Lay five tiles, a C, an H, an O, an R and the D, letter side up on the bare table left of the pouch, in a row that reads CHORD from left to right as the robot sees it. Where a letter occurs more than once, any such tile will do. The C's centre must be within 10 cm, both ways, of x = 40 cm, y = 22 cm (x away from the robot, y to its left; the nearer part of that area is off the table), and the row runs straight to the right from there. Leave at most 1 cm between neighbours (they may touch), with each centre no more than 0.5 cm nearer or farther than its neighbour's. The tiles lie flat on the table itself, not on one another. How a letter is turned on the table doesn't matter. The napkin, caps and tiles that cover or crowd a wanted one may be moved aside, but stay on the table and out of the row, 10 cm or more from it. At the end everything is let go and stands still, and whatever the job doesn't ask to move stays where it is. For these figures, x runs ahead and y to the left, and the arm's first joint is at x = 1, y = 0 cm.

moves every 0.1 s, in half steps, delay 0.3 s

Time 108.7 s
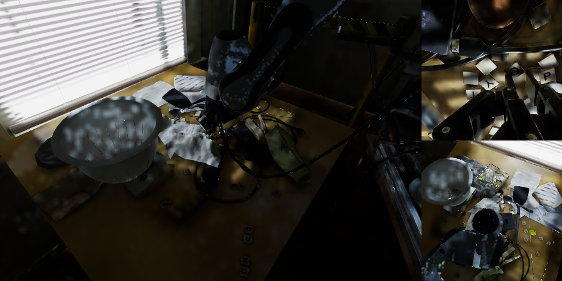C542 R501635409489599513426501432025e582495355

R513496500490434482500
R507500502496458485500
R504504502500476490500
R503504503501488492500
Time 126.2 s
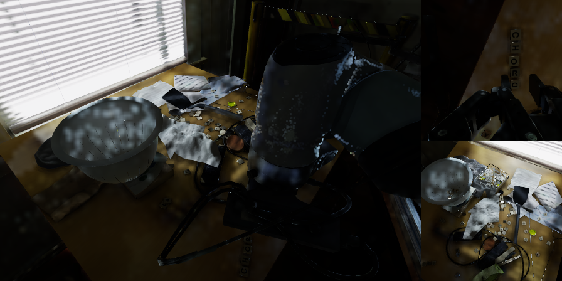C542 R523611305500600500403500526029e610469325

R497502500
hold
hold
hold
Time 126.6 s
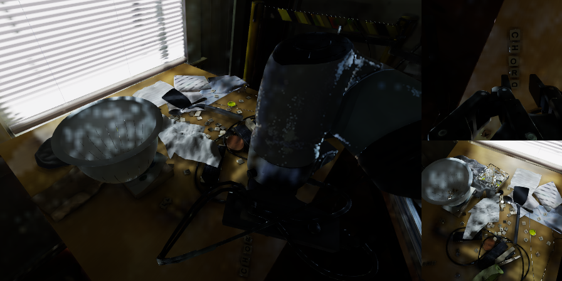C542 R523611305500600500403500526029e610469325

hold
hold
hold
hold
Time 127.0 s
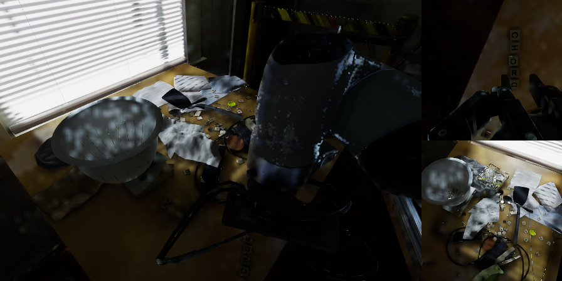C542 R523611305500600500403500526029e610469325

hold
hold
hold
hold
